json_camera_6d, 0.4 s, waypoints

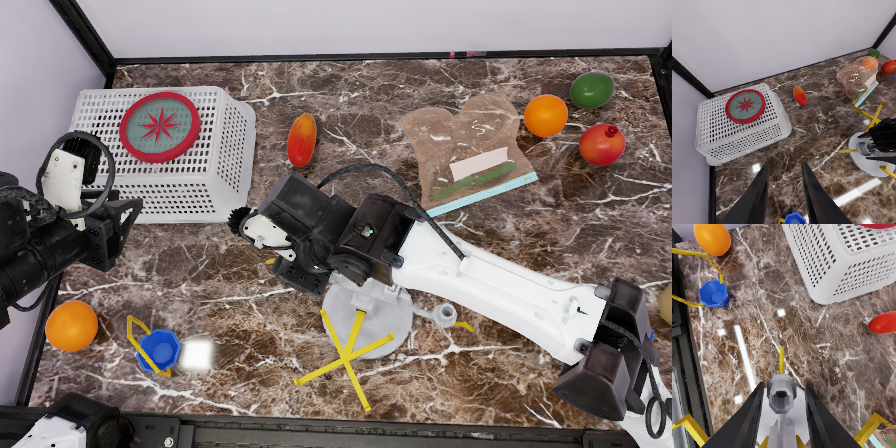R -65 50 743, -43 17 89, 36 -87 34, 42. L -265 -27 647, 35 -45 82, 92 32 -22, 33. Camera 850, -7 -41 -91
{"right": {"position": [-0.065, 0.050, 0.743], "rotation": [-0.826, -0.469, -0.311, 0.363, -0.866, 0.343], "gripper": 0.042}, "left": {"position": [-0.265, -0.027, 0.647], "rotation": [0.165, -0.836, -0.523, 0.922, 0.319, -0.219], "gripper": 0.033}}

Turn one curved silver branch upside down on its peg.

{"right": {"position": [-0.065, 0.049, 0.739], "rotation": [-0.827, -0.466, -0.314, 0.358, -0.868, 0.344], "gripper": 0.000}, "left": {"position": [-0.265, -0.028, 0.647], "rotation": [0.166, -0.838, -0.520, 0.924, 0.317, -0.216], "gripper": 0.034}}
